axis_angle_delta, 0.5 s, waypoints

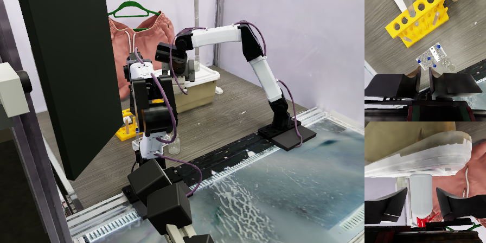R 409 -62 199, 60 -33 -73, 49 87 1, 85. L 215 221 149, 50 -27 -82, -50 -87 -2, 24. Camera -684 659 723, 71 -48 -52, -57 -82 0

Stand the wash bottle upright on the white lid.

right position: -3.5 1.4 2.5; rotation: -0.73 -0.37 -0.58 2.0; gripper: 8.5
left position: -1.2 0.2 -1.0; rotation: 0.29 0.95 0.12 2.7; gripper: 2.4
